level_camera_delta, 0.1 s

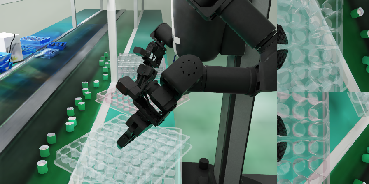R -15 541 1240, -40 80 -45, -73 1 68, 11. L -55 521 807, -47 82 33, 59 1 81, 8. Camera 582, 0 38 93, 100 0 0

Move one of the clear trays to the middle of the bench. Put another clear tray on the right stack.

R493462520500488502489 L500496501500500500492
